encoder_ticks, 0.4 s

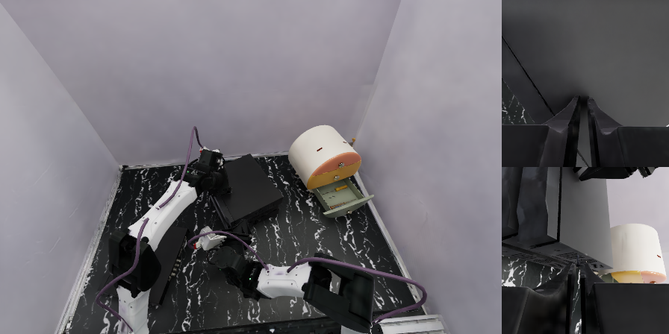R joints 62 105 51 38 58 -51, 329 -7 147, 99 7 -14, 16 -42 89, 4. L joints -28 124 116 -44 0 -33, 471 38 153, 57 -28 -77, -2 -94 33, 9. Camera -48 -33 873, 65 -2 -76, -7 -100 -3
2755,3247,2633,2486,2703,1465,4,1733,3454,3367,1550,2043,1678,9

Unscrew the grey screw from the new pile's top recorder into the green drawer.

2623,3079,2543,2327,2505,1495,0,1737,3449,3446,1461,2047,1680,9
